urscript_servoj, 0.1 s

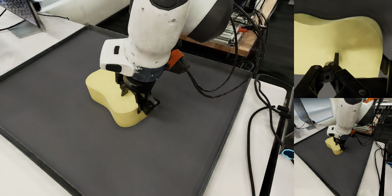R joints 37 40 -24 -103 -7 132 34, 609 102 57, -6 -35 -93, 19 91 -36, 66. Camera 879 367 465, -54 -42 -72, -56 82 -6
servoj([0.6388, 0.6920, -0.4113, -1.7959, -0.1179, 2.3025, 0.6017])
rq_move(65)

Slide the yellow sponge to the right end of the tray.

servoj([0.5430, 0.6586, -0.4342, -1.9096, -0.1206, 2.4060, 0.5055])
rq_move(66)
